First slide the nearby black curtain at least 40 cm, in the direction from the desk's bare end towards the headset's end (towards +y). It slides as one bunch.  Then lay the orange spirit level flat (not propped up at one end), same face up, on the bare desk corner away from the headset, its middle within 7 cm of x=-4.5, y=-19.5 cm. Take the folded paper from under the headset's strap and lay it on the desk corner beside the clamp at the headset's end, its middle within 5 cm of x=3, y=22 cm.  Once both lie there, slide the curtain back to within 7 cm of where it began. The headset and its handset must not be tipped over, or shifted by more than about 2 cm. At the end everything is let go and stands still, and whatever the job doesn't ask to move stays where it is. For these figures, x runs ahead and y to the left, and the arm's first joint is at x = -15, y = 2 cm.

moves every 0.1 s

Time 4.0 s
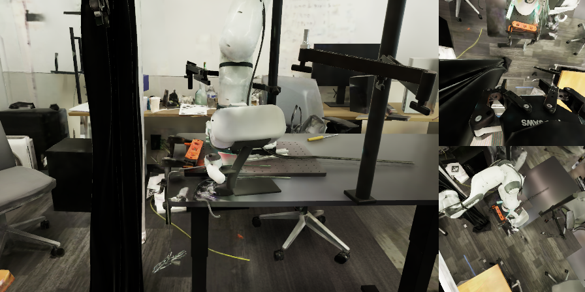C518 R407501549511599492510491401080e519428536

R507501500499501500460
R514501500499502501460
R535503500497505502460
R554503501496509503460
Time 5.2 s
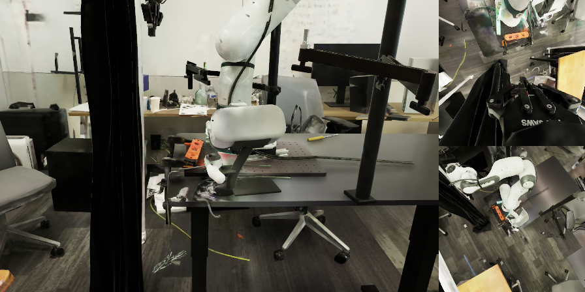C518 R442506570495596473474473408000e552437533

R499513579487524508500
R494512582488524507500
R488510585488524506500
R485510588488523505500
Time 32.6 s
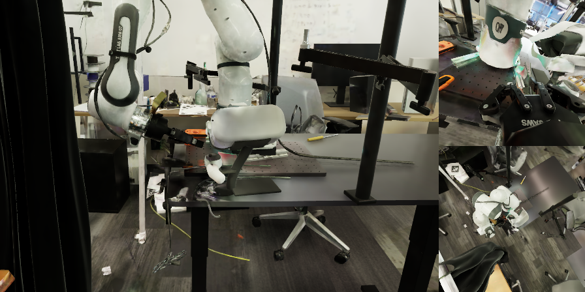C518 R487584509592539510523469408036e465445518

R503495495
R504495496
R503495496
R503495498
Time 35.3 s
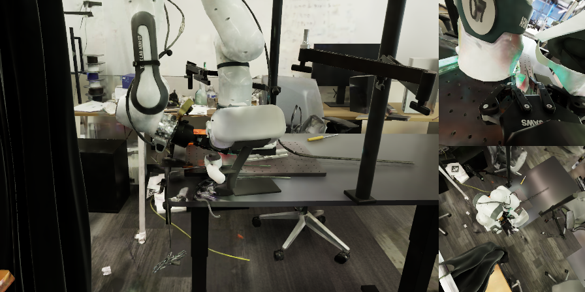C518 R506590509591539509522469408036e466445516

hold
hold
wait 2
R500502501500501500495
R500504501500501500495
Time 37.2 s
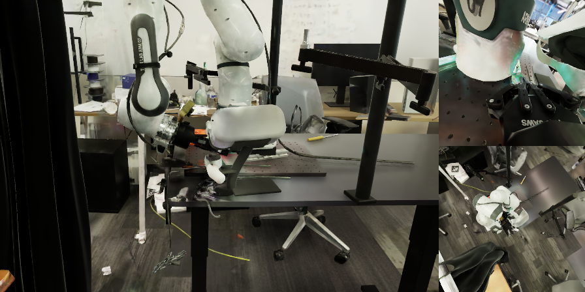C518 R506591509592539508522468408001e465446516

R461482498
R449475496
R444467495
R441463491500503501499
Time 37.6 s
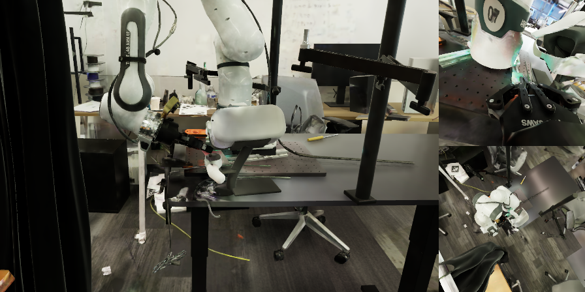C518 R493588507591541508522467408001e466445517

R440462487499506502499
R445466477495510504499
R451470468493514505499
R465478455492515504499
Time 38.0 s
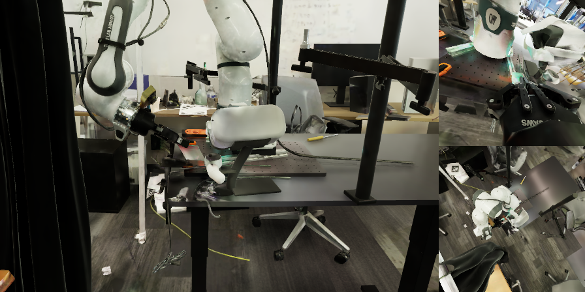C518 R477582502589546499518464408001e468443520

R478485446491514504499
R489491448492510502499
R495497452493508502499
R498507467495505502499
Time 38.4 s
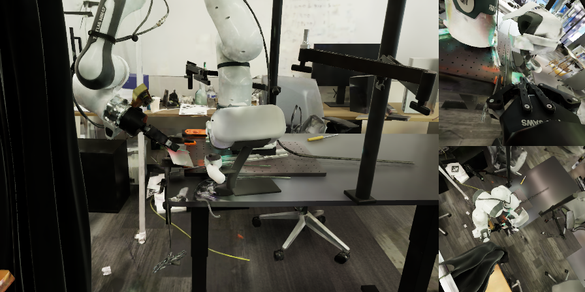C518 R471581486586549484507457410001e468442520

R499516479497503501499
R500519488
R501519492
R500517493
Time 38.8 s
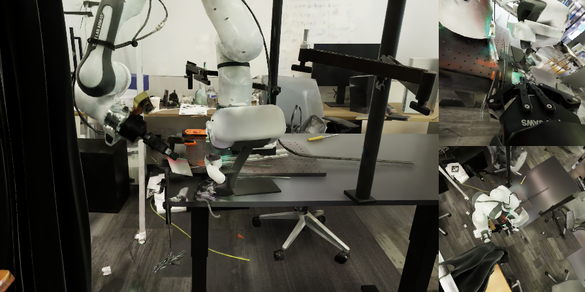C518 R471586484584550482507456410001e466445518

R500514492
R499510492
R499507492
R499503492
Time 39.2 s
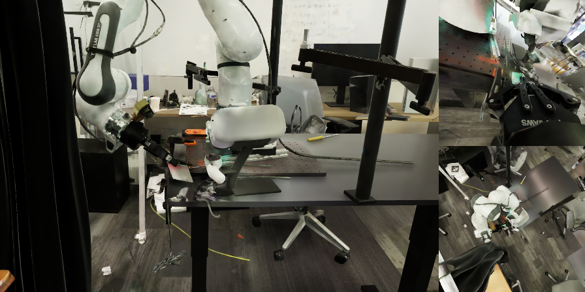C518 R471591485585550482507456410001e462448517

R499499492
R499497492
R499496492
R500496493
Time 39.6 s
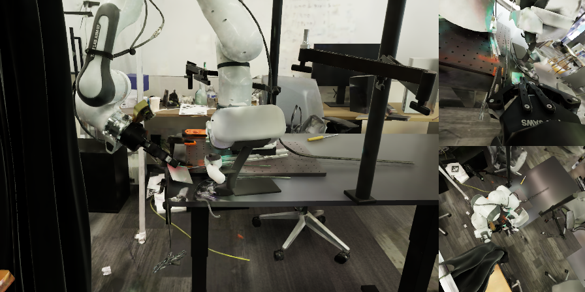C518 R471592484585550482507456410001e461449517

R500496493
R501496494
R501496495
R501497498
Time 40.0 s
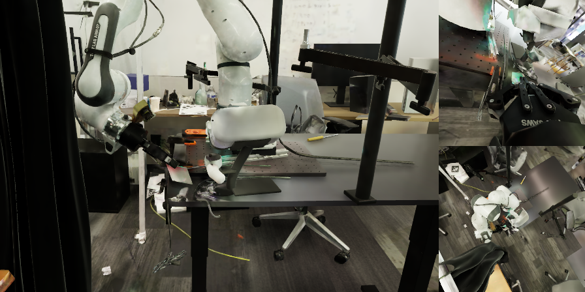C518 R471591483585550481506455411001e461449517

R500497499
R500497501
R500497501
R500497501500500499527
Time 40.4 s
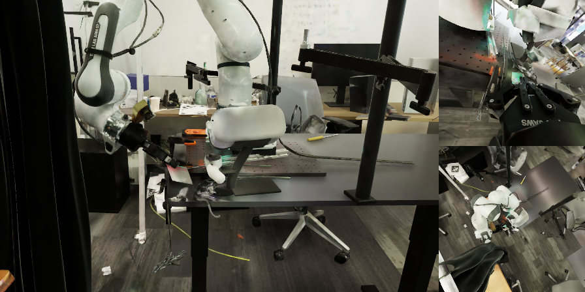C518 R471591482585549481506455411002e461449517

R500497501500500499527
R500496501500500499524
R500496501500501500515
R498493502501501503506
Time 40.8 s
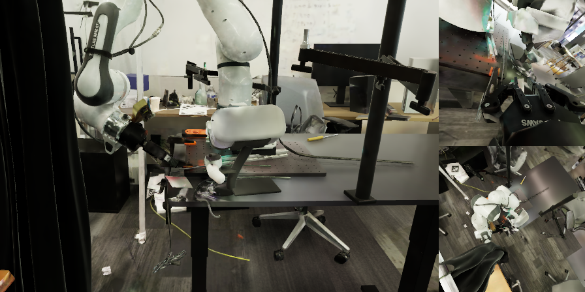C518 R471590482585549481506455411027e462448517

R497490503502501506500
R497481504503499514500
R498472506505497521500
R503471506506493529500
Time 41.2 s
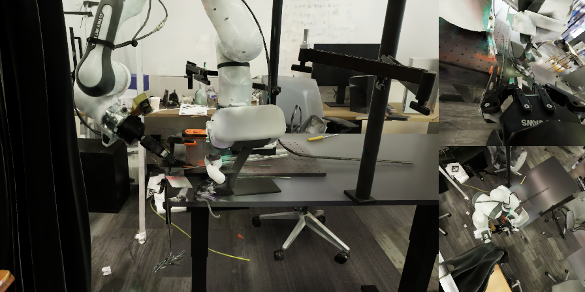C518 R468587482581556482511456411027e469443518

R508472506507489534500
R512475506507485537500
R514477507507483538500
R511479505504478533472
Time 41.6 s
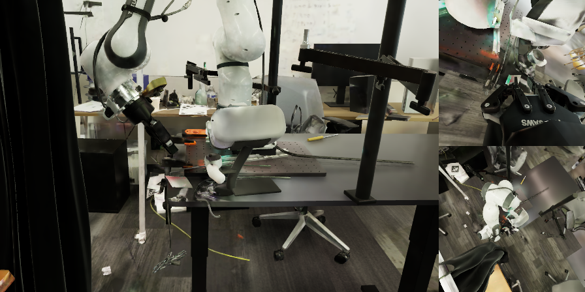C518 R470580480562579494535466413026e492432520

R507481503502473528472
R501484498499469519475
R497488493497467512485
R494492489495465506495
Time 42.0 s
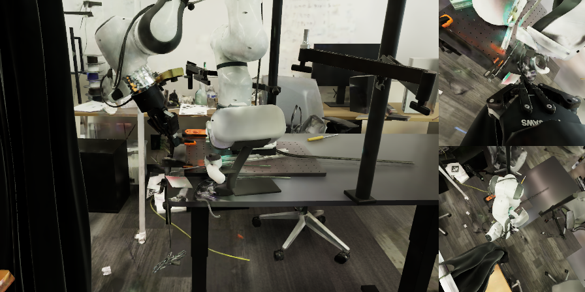C518 R472574478546588509565474428000e507428523

R493493485495463502500
R493492482496462499500
R494492479496461498500
R494493477496461497500
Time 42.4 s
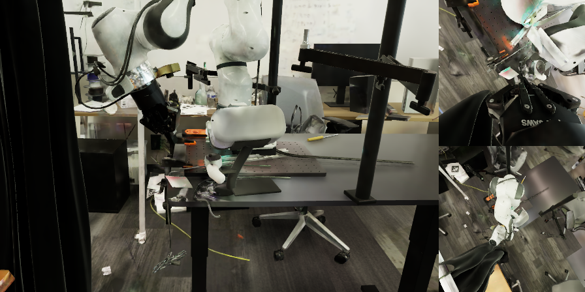C518 R471571473540589520586471458000e507429521

R494494477496461497500
R494494477497461497500
R493494477497461497500
R493494477497461497500
